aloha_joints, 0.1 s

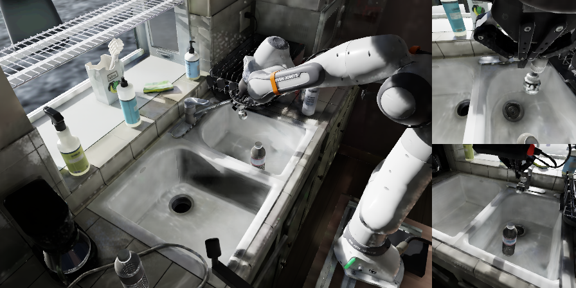R joints -2 -7 -16 -130 6 149 -16, 583 -176 164, 43 -4 -90, -12 -99 -1, 0. Camera 109 718 907, 39 -62 -68, -85 -53 -2
[-0.035, -0.118, -0.271, -2.264, 0.101, 2.608, -0.282, 0.00]

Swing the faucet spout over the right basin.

[-0.035, -0.062, -0.331, -2.177, 0.226, 2.588, -0.494, 0.01]
